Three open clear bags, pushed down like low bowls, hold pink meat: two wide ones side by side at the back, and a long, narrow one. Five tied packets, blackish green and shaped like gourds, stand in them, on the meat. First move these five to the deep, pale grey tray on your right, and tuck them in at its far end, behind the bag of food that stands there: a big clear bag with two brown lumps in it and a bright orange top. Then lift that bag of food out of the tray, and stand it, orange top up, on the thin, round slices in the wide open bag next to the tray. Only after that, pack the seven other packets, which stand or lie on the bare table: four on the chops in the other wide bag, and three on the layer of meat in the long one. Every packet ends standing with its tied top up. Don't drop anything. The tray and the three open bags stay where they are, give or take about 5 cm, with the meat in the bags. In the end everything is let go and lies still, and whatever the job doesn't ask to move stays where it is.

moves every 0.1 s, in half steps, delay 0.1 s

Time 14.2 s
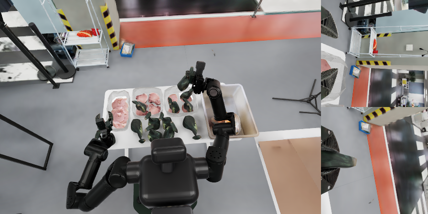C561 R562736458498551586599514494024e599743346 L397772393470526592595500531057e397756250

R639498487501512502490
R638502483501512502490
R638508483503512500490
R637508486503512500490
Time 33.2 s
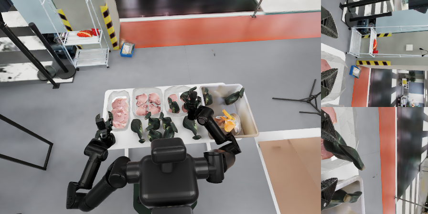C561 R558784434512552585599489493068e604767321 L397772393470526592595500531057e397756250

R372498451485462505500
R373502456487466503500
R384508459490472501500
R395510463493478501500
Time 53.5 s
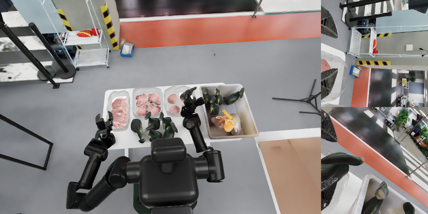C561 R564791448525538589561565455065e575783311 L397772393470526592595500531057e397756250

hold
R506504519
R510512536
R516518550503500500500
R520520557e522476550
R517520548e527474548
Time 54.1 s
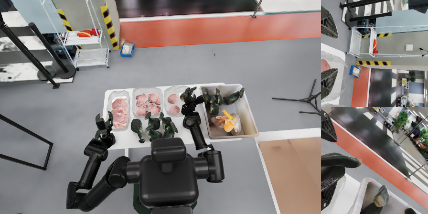C561 R566794455524537590561566456065e575782315 L397772393470526592595500531057e397756250

R512510539
R505508527499500498460
R506508519500500500460
R502502512500500500460e517488514
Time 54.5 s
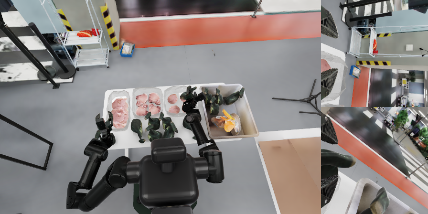C561 R568796463525537590562565456039e578778322 L397772393470526592595500531057e397756250

R503502503500500500461e523490512
R501500502500500497472
R503500500500500500475
R503500500500500500476
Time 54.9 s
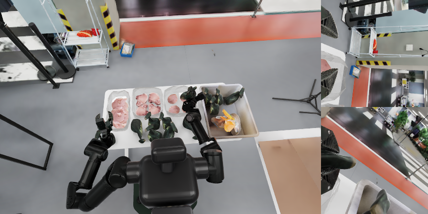C561 R568797464525537590562565456024e580777323 L397772393470526592595500531057e397756250

R502502499500500500476
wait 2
R502478499
R500456497
R495410497
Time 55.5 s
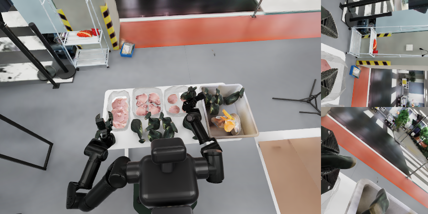C561 R569795462525539589562564454024e581776324 L397772393470526592595500531057e397756250

R486374496
R486346496507496502490
R489344491506494500490e536468533
R520346480507494499490e549466524
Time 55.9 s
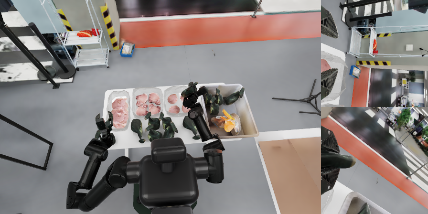C561 R567771460524540588562564454024e587772327 L397772393470526592595500531057e397756250

R540352473507494499490
R574368466506496500490
R587380463506494500490
R604396456506496498490
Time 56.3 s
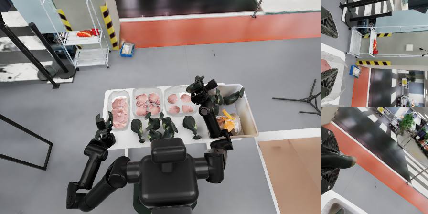C561 R579747453519540590564564458023e600766327 L397772393470526592595500531057e397756250

R608410451504496499490
R616434446
R622450443504498499490
R623478440
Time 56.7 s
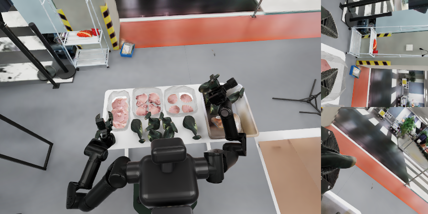C561 R598736444516539591566565461023e614760319 L397772393470526592595500531057e397756250

R628494438502498499490
R626510438
R633514440
R625538446
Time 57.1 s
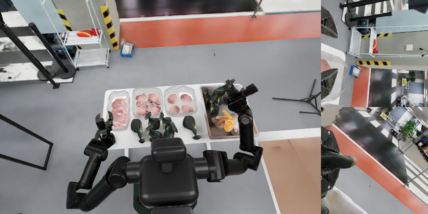C561 R626736430513538591567564463023e624757301 L397772393470526592595500531057e397756250

R622554452500500500490
R599590468
R584610484
R549616495
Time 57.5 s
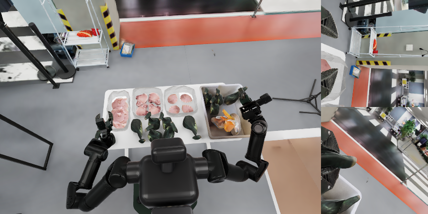C561 R646753424513538592568564464023e624759290 L397772393470526592595500531057e397756250

R535602501
R517570504
R511548504
R504516505
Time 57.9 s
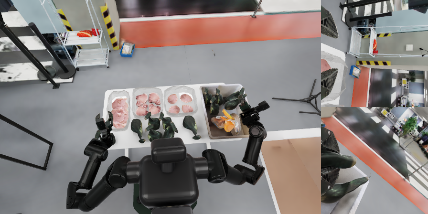C561 R652770424514539591567564463023e622763287 L397772393470526592595500531057e397756250

hold
R497492503
R497492503
R497494503
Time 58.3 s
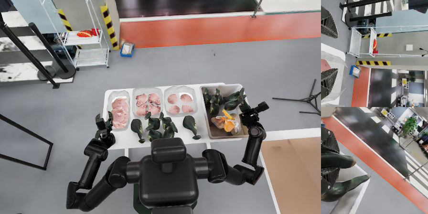C561 R652771424514539591567564463023e621763287 L397772393470526592595500531057e397756250

R498494501
R498496501
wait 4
R505518503
R511538507500498500490
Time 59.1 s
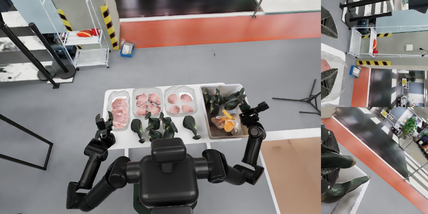C561 R652770425513537592568564464023e621764287 L397772393470526592595500531057e397756250

R518576506
R522596505498498501490
R518596503
R517584501
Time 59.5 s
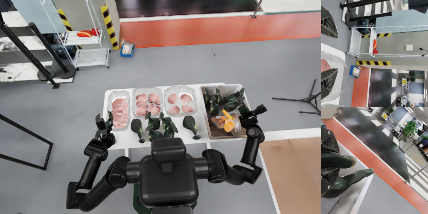C561 R656786426512537592568565465023e620765287 L397772393470526592595500531057e397756250

R510560502
R506548500
R503534500
R502526499
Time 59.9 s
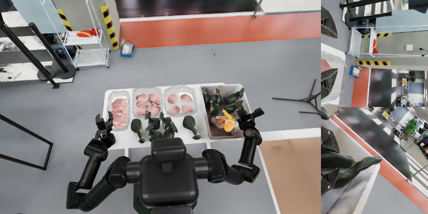C561 R657796427511538592568565465023e619766288 L397772393470526592595500531057e397756250

R502514499500502500537
R500512497500502500537
R497510497497500500532
R497510497497498500515
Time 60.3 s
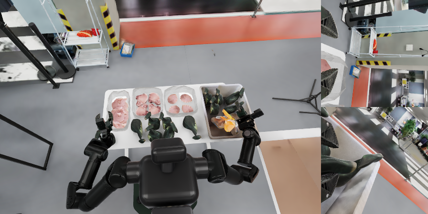C561 R657796427513537592567565465055e618767288 L397772393470526592595500531057e397756250

R497510497
R499512496
R499510496
R500508497
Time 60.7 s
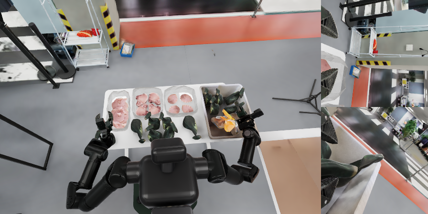C561 R657796427512537592568565465059e618767288 L397772393470526592595500531057e397756250

R502506499
hold
hold
hold
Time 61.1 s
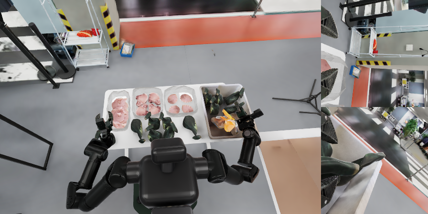C561 R657797427512537592568565465059e618766286 L397772393470526592595500531057e397756250

R500494479
R501490457
R504482421502494490500
R503476395504486480500
R503478395507472462512
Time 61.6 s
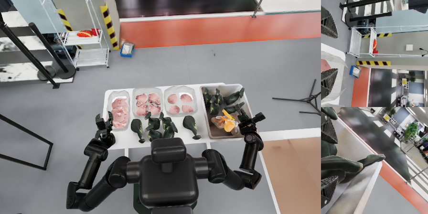C561 R657794416510535593572562469059e618765277 L397772393470526592595500531057e397756250

R499480406511462448512
R494484419510460444523
R489484428511460446518
R482484436511458446521
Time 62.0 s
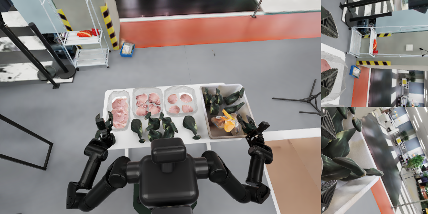C561 R655788398494526596595532498076e620758260 L397772393470526592595500531057e397756250

R484486438511460446514
R481486440511460446509
R478486443511460446500
R472486442511460446500
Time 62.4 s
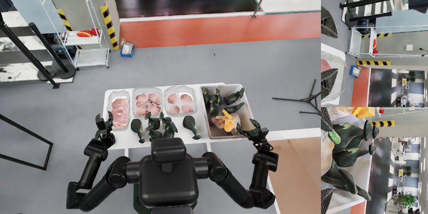C561 R649784384470524592593485534094e621753254 L397772393470526592595500531057e397756250

R466482442511460446500
R459486443511464451500
R453488445509468455500
R461494457505480472500
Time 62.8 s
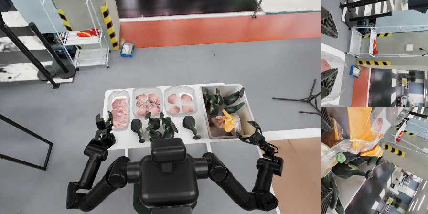C561 R639782372455531584568450555094e620750251 L397772393470526592595500531057e397756250

R467492470504490486500
R480496483502496493500
R493496495
R500496500
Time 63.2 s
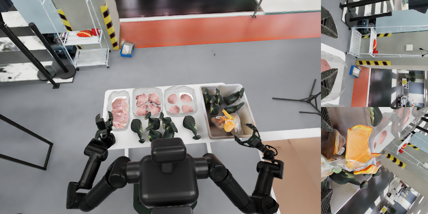C561 R635781369454533582562445557094e619749247 L397772393470526592595500531057e397756250

hold
hold
R489506518
R477516535501498502500
R463522552
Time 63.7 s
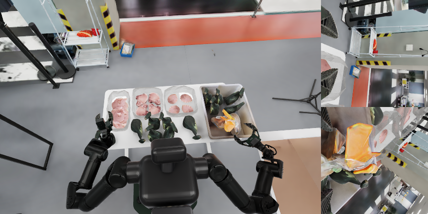C561 R634782371454533582562445556094e619750248 L397772393470526592595500531057e397756250

R462526561
R466520550
R473512539
R482508528500498500460
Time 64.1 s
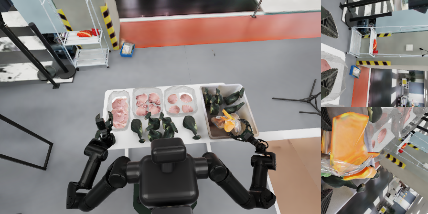C561 R627787382453533582562446557094e621752254 L397772393470526592595500531057e397756250

R484506521500498500460
R492502512500500500460
R495500504500500500460
R497500503500500500460
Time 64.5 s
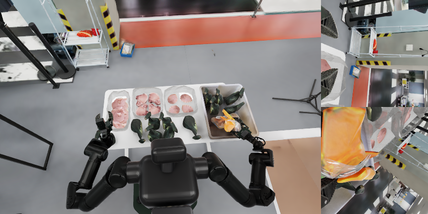C561 R626788384453533582561446557054e622753256 L397772393470526592595500531057e397756250

R498500501500500500460
R498500501500500500464
R498500501500500500471
R498500501500500500472
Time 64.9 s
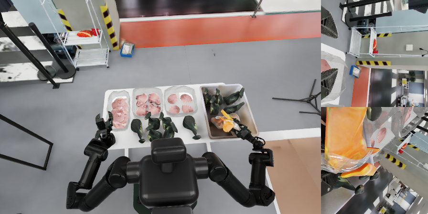C561 R626788385453533582562446557029e622753256 L397772393470526592595500531057e397756250

R498500501500500500473
R498500501500500500473
hold
R496478498
R493456498
R478412490
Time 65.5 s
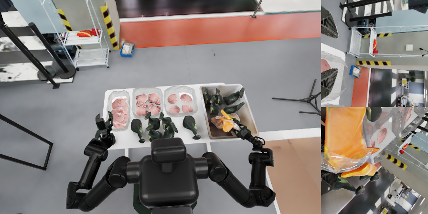C561 R625787384453536581562448559027e621751253 L397772393470526592595500531057e397756250

R463374487507498499490
R444358490509498498490
R435360495507498499490
R423362502507496499490
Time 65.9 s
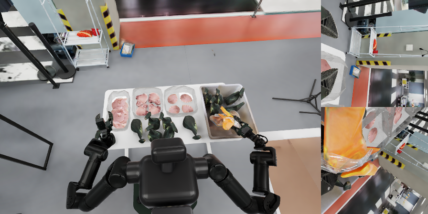C561 R616765381453535581563449558026e621744247 L397772393470526592595500531057e397756250

R420364511507498496490
R415368514507498496490
R408368515507496496490
R411372518506496495490
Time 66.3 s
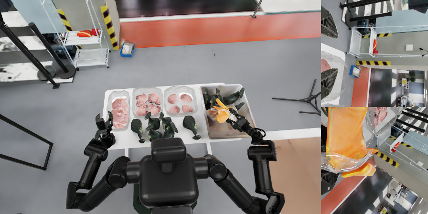C561 R600742384453534581564449558026e625739248 L397772393470526592595500531057e397756250

R413372521508498494490
R411376531509498495490
R407382539509498495490
R402400557509498495490
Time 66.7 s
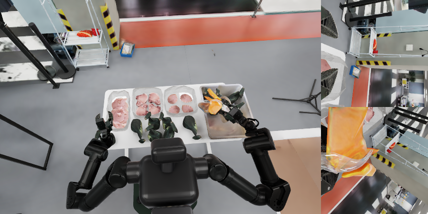C561 R584724389453535581563450559026e633732261 L397772393470526592595500531057e397756250

R401414571510498494490
R408452589507500496490
R415482604507500499490
R412498604
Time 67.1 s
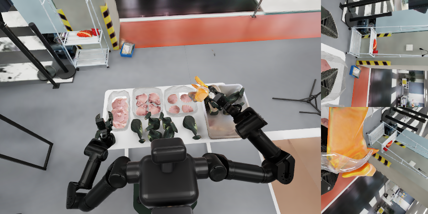C561 R562714407454534582562446557026e640713292 L397772393470526592595500531057e397756250

R408498602
R403488596
R402480594504502499490
R401490590
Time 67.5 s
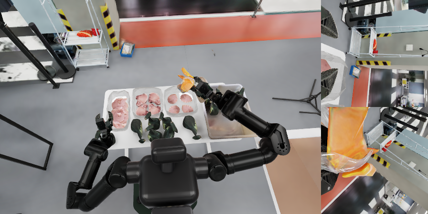C561 R542716427454535582562447558026e633699316 L397772393470526592595500531057e397756250

R402502589
R433552573
R461592556503502503490
R494622539e486552536
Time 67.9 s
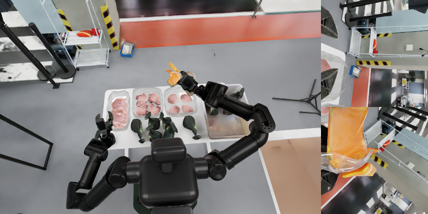C561 R527728441455534582562446557026e623695332 L397772393470526592595500531057e397756250

R504624526e497560524
R513602518504504505490
R514588514505504503490
R509558511
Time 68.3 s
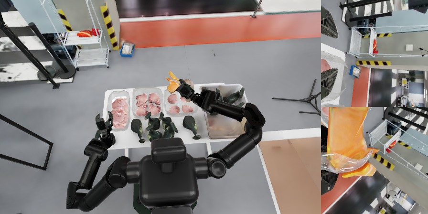C561 R529754444456535583563446556026e621704337 L397772393470526592595500531057e397756250

R506532510
R499496511
R498476513505500503490
R496470511505500503490
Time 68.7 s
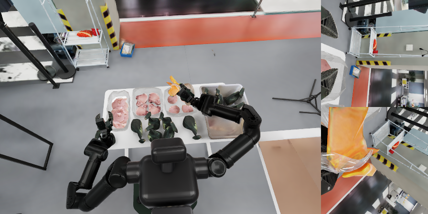C561 R531762444456536582563447557026e621708337 L397772393470526592595500531057e397756250

R496468511507500502490
R495468510507500502490
R495468510507500502490
R496474508505500503490
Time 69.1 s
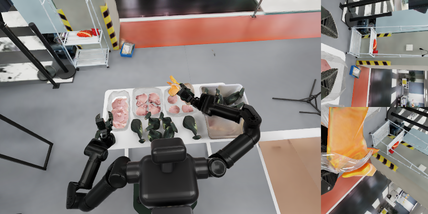C561 R530760444456535583563446556026e621708337 L397772393470526592595500531057e397756250

R497484505
R500492503
R501496502
hold
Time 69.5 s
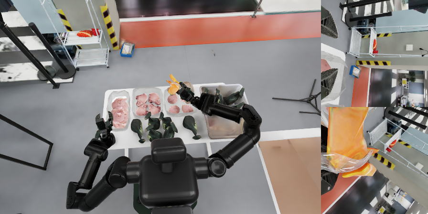C561 R530759445456533583563446555026e621708337 L397772393470526592595500531057e397756250

hold
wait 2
R504520502501500502490
R508540504501498504490
R514584504498498504490
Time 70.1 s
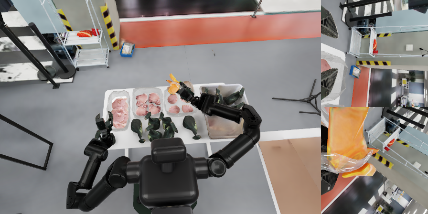C561 R530759446454530584564446554026e620710338 L397772393470526592595500531057e397756250

R518616503497500503490
R516614500
R510600497
R506570498
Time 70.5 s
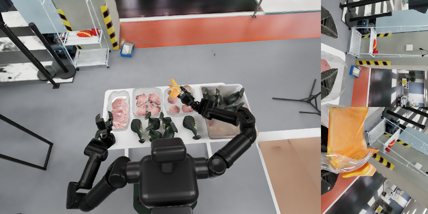C561 R533778447454530584565447555026e619717339 L397772393470526592595500531057e397756250

R503554497
R502540496
R499532496
R499522496497500500540
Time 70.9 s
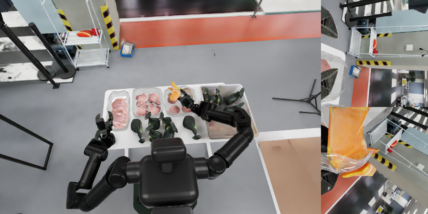C561 R534785447454530584565447555026e617721341 L397772393470526592595500531057e397756250

R499514496497500500540
R498512494498500501540
R501526489496500498540
R504536486492500496533
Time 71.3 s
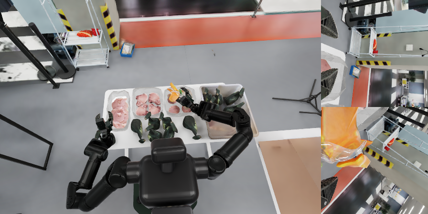C561 R533783448454527584566446553066e617721341 L397772393470526592595500531057e397756250

R502526490495500497522
R499514493497498500511
R499510496
R502504499
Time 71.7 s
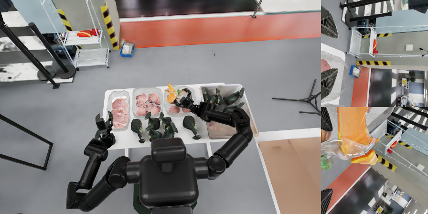C561 R533787447454530583565447555094e617722341 L397772393470526592595500531057e397756250

R502502499
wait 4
R507496481 L493506482502502499500
R513492460 L489512465502504499500
R530486427502494493500 L476528431499508498500
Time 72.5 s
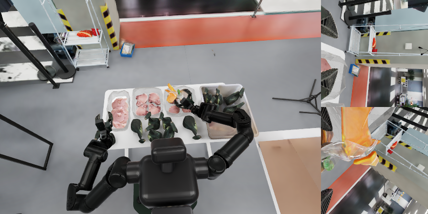C561 R534787444454530583565447555095e619721338 L397772391472525592596500530057e399755246

R543480403505488488500 L472536411500514497500
R554476394508474472500 L458548392499518496512
R553474389509460458500 L454554384498524494512
R553464405512456456500 L449560381496524495513
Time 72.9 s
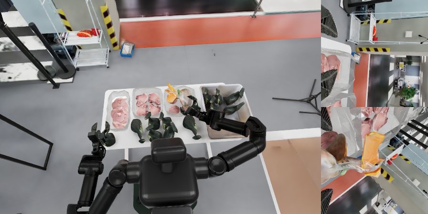C561 R543784423446536576545435562095e631717322 L393778374488524596599495514062e410748228

R545466414514456454500 L451562384496524495507
R537468424512456453500 L459556399497520497500
R530468427510456453500 L463550413499512498500
R524466435510454453500 L478536440499506498500
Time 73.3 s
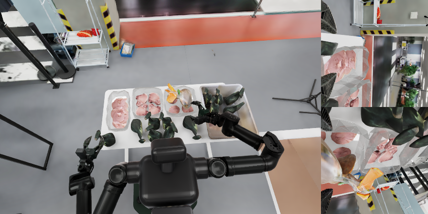C561 R551780404438553558495424565095e640716300 L386788353506524597600492496071e418741218

R519468436508454451500 L486526459
R519476439508454451500 L496512480
R516480439508454451500 L499506493
R516494442507454449500
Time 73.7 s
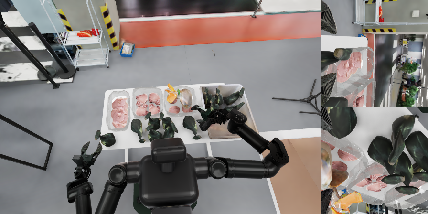C561 R556777388445574539446433551095e640717294 L384792346508525597600492494071e420741216

R515502443507452449500
R515512443505452451500
R513516444505452451500
R513528447504450449500
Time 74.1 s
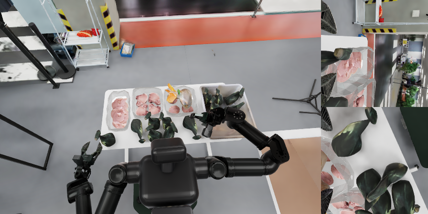C561 R560780375465590525412460524095e640714299 L384792346508525597599492494071e420741216

R514538451504450449500
R515556469503450451500
R516570481501448452500
R517576501501448452500
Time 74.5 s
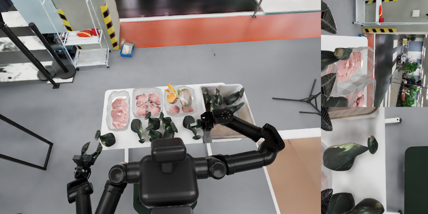C561 R565791367497598521402501483095e634709315 L384792346508525597599492494071e420741216

R517578514501448452500
R518586527501448452500e423474616
R519592534501448452500e408486615
R524590537502454459500
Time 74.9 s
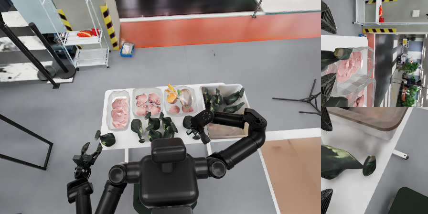C561 R568806372519595526418530452095e624706334 L384792346508525597599492494071e420741216

R520592536501462467500
R517570523499480480500
R512550511498494491500
R506524508
